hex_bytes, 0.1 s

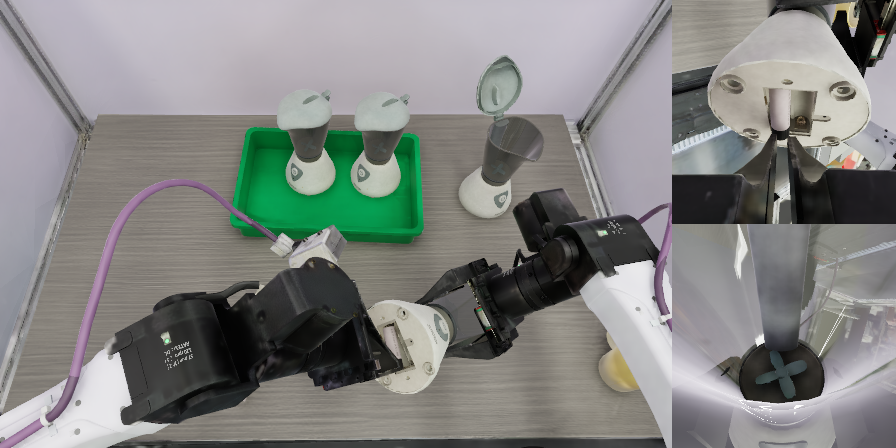R 130 602 195, -70 71 -10, 39 26 -88, 62. L 59 536 137, 64 70 32, 72 -69 5, 6. Camera 850, 0 86 50, 100 -1 0

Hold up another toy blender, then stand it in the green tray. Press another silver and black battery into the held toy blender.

800800800800800800C18800800800800800800EDF
